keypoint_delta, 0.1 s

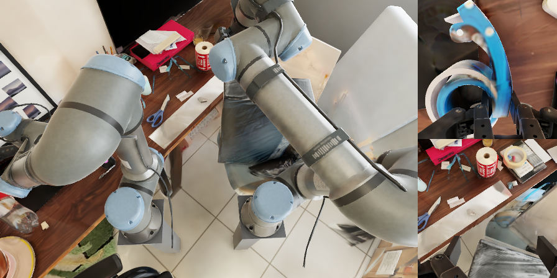R 77 545 654, -12 88 45, 96 -1 26, 88. L -588 896 384, 0 100 0, 75 0 67, 27. Camera 971, -1 87 48, 100 1 0

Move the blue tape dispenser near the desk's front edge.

R500500500 L499492500479500483519500519
